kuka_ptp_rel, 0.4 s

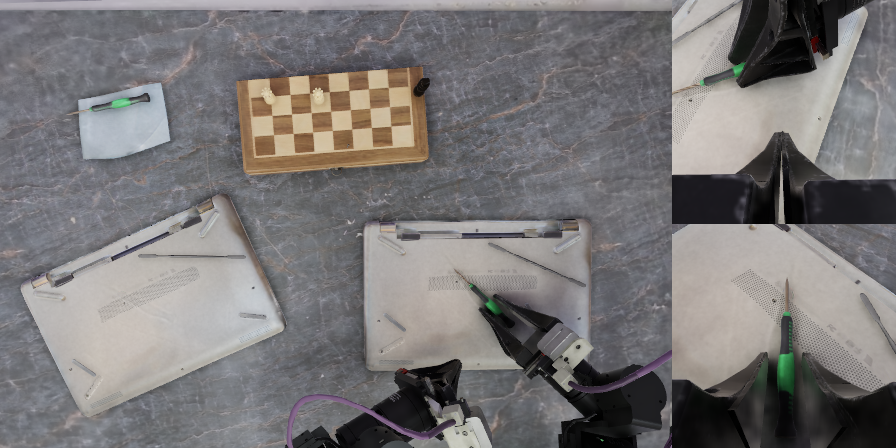R joints -12 92 15 48 -55 -24, 307 -235 37, 66 70 -28, 72 -69 -1, 27. L joints -63 111 57 35 2 1, 232 -166 83, 39 -86 -34, -91 -41 0, 0. Camera 457 5 739, -3 0 -100, 0 -100 0

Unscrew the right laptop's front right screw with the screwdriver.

R: PTP_REL {A1 -0.19, A2 -0.09, A3 0.12, A4 -0.37, A5 -0.22, A6 -0.27}
R: GRIP(23.6)
